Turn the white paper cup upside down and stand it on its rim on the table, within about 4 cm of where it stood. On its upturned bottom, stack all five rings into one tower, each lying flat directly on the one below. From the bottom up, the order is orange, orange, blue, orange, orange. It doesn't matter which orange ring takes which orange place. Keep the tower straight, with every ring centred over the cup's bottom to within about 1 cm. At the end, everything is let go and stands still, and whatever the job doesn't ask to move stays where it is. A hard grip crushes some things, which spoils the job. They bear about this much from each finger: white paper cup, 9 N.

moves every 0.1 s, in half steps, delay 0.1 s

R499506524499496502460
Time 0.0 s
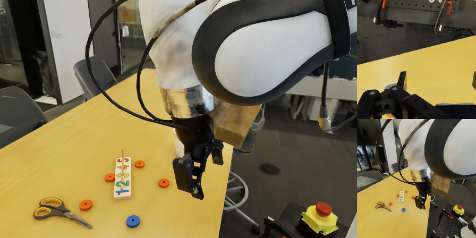C525 R516580343526596510451522416087e610478308

R495512549497490500460
R494518576496486502460
R490522594496482502460
R488524603496482502460
R487526604496480502464
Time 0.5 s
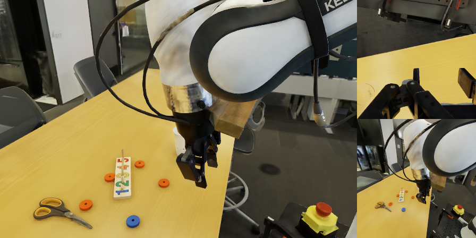C525 R516582352524597510455520413051e608477310

R488526603496480502473
R487524601493478502483
R487522601493478502492
R483520603496478502500
R481518605496480502500
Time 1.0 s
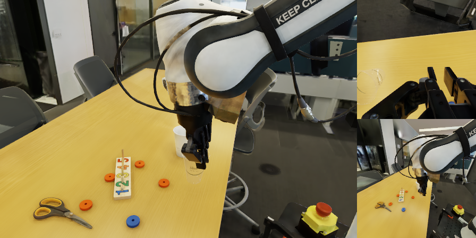C525 R515587369521597509465516408019e602475316

R479520605496480502500
R479520605496478502500
R480520606496478502500
R479520608496478502500
R479520608494480501500
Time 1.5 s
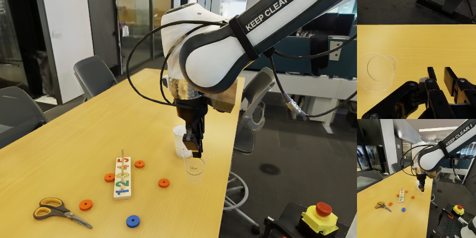C525 R513591386518598508475513404019e595474323

R481520609494480501500
R479520611496478502500
R479522611496478502500
R479522611496478502500
R481520612496478502500
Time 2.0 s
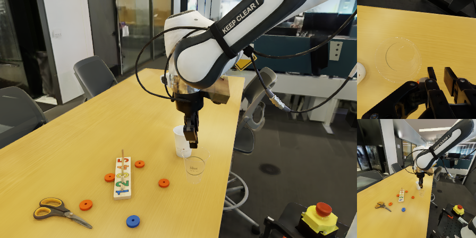C525 R512594403515599507486509401019e587475333

R480520614496478502500
R480520614496478502500
R478520612496478502500
R479520611496480502500
R478520610495480503500
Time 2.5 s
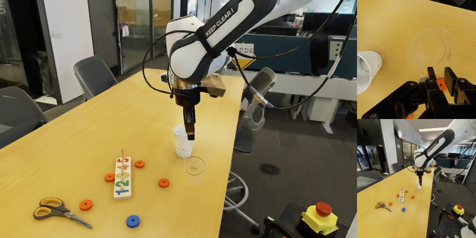C525 R510598421514599506498506400019e579478343

R476520611496480505500
R475518610495480506500
R475518610493480505500
R475516607492480507500
R477512581493486505500
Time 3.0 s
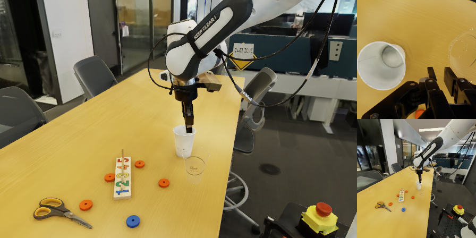C525 R509601439512599505510504401019e572482354

R479510572493488505500
R482506562493488502500
R483504558493488502500
R486502550493490502500
R487502543493492502500
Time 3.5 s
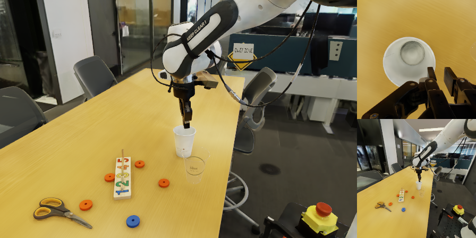C525 R507603451511599505517503402019e568487362

R489500537493494502500
R490500533493494502500
R489498530495494503500
R491498528495494503500
R492498527495494503500
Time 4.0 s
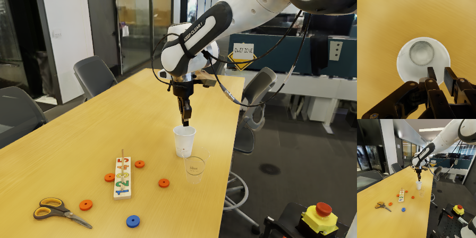C525 R506604456510599504521502402019e566490365

R491498524493494502500
R491498518493496502500
R492498514495498503500
R491496508
R492496507
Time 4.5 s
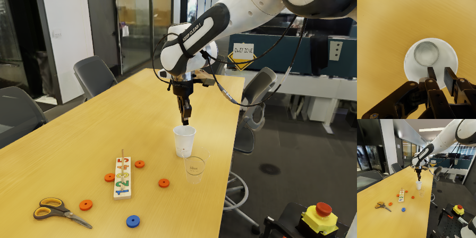C525 R506605459510599504522501403019e565492367

R492494507
R492494507
R495496506
R498498503
hold
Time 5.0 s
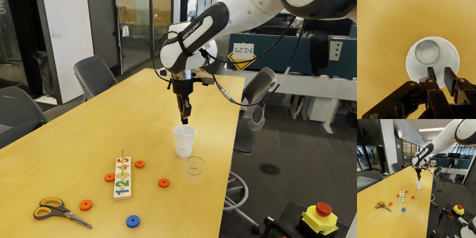C525 R506604460509600502523500403019e565492368

hold
hold
hold
hold
hold
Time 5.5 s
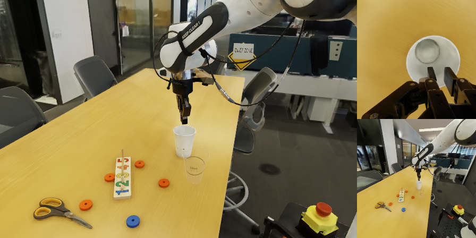C525 R505604460508600502523500403019e565493369

hold
R499516504
R497534508
R494552511
R492564514
R492570517503498500524
R493572515503500502524
R511552519502500514521
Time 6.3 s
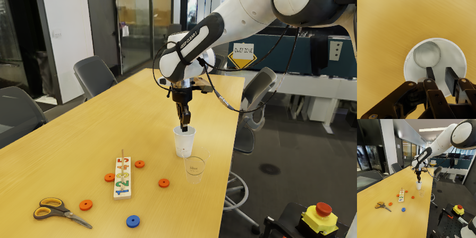C525 R506613460510600500523497403027e564496372

R528532522500500526512
R547512521496500540500
R559498518493500548500
R565494511493500551500
R566492503495500552500
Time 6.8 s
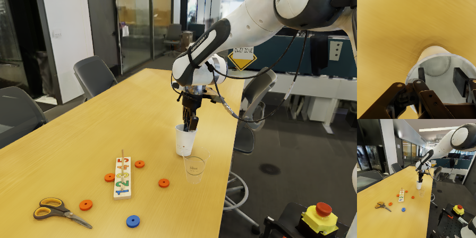C525 R510620464489599494523497403043e569498377

R562498498495500552500
R559504496495500552500
R556514496495500549500
R554522496495500549500
R546532496492500549500
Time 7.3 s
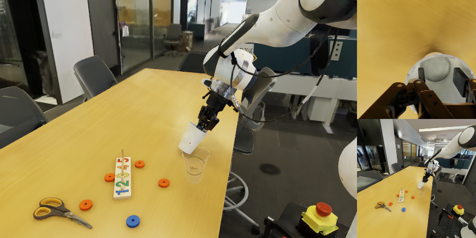C525 R522620467455588488523499403043e584497382

R542542495489498550500
R537550498489498550500
R532554502488498551500
R521550506490500545500
R514548508491500541500
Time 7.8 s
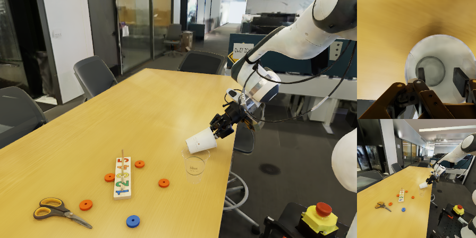C525 R530626467429568483523499403043e597504389

R523522510493500525500
R536496513497498513500
R543464510502498491500
R548444507505498474500
R538442494508496458500
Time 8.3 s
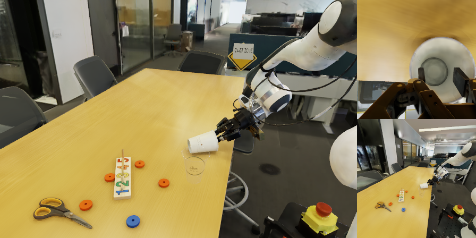C525 R537626472420557483522502402043e604509392

R530444481508498445500
R519458469509500436500
R511470463510500432500
R507480462511502430500
R507486465513502431500
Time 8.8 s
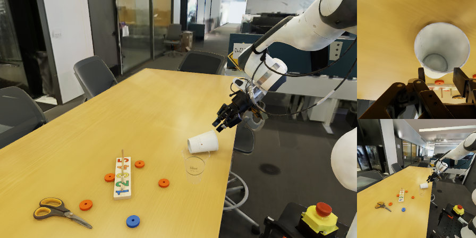C525 R538616473437576485525501403043e597500385

R507492468513504434527
R508494471515506435527
R507494475517506437524
R503494480518506438515
R499492482518504441506
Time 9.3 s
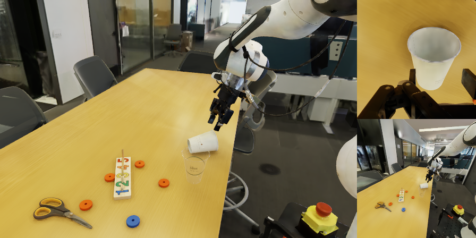C525 R534614469470595490526498403068e586493377

R495492483520504442500
R494492488520504442500
R492492491522504443500
R491492493519504444500
R490494497519504444500
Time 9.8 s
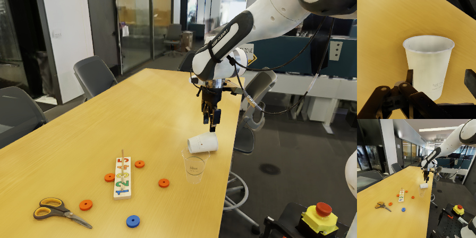C525 R530614466504600499525498403071e576492373

R489500504519504444500
R485506509519504444500
R486516512519502444500
R483520515520502445500
R490516520516502460500
